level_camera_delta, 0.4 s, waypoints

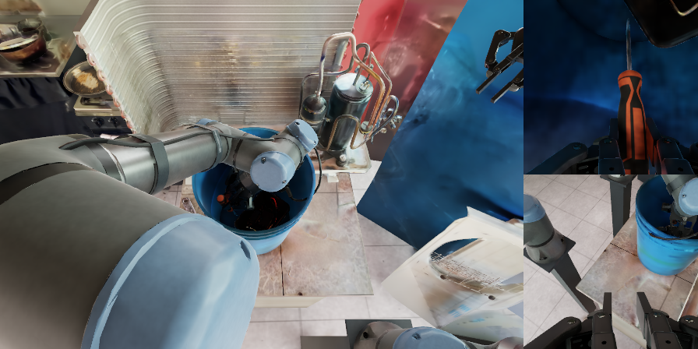R 425 339 385, -54 74 -40, -56 4 83, 24. L -90 697 326, -61 77 -17, 33 5 -94, 24. Camera 875, 1 86 51, 100 -2 0

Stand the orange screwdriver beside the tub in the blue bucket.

R500500500500500500499 L492514493496502502476
